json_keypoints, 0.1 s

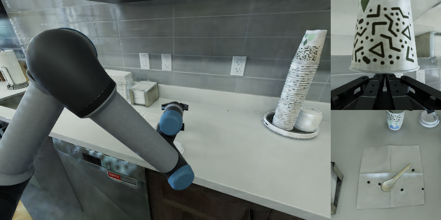R 696 -207 132, 93 28 -22, -29 96 0, 2. Camera 12 -457 488, 81 36 -47, 39 -92 -3
{"arm": {"points": [584.5, -240.9, 159.0, 699.5, -217.2, 132.0, 693.2, -196.6, 131.9]}}

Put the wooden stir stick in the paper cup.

{"arm": {"points": [584.5, -241.1, 175.7, 699.4, -216.7, 148.7, 693.4, -197.2, 148.6]}}
